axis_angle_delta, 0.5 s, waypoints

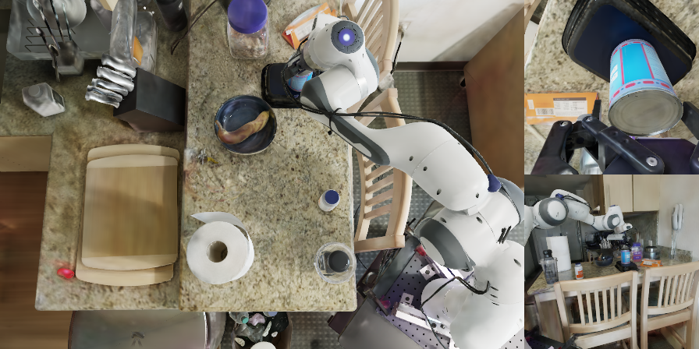R 770 -248 141, 34 -11 -93, 31 95 0, 89. Camera 502 263 1253, 14 -17 -98, -79 -61 -1

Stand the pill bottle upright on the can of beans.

position: -2.7 1.5 5.8; rotation: 0.01 -0.21 0.98 1.6; gripper: 7.2
